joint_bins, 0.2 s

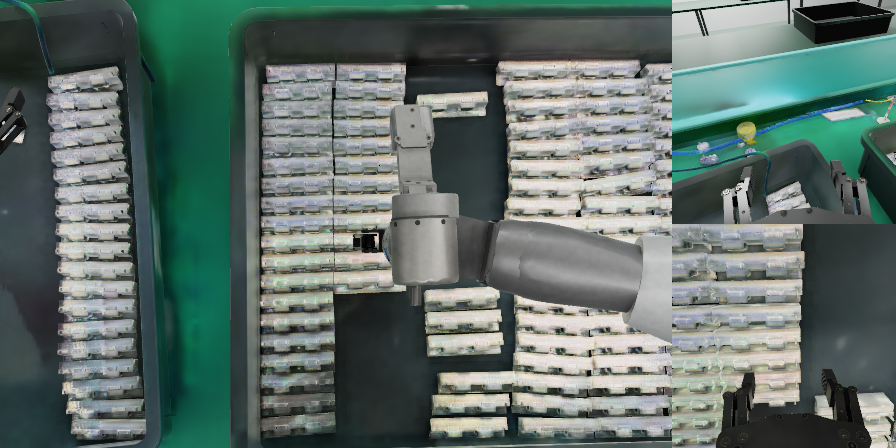R joints 58 31 -88 -104 139 14 -79, 354 -59 85, 18 1 -98, 0 -100 -1, 64. L joints 14 28 -29 -125 -30 46 -25, 464 339 325, 92 -25 -29, -26 -97 1, 72. Camera 177 20 1046, 20 -1 -98, -4 -100 0

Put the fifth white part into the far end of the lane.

136 124 111 118 132 108 130 224 128 128 128 128 128 128 128 255
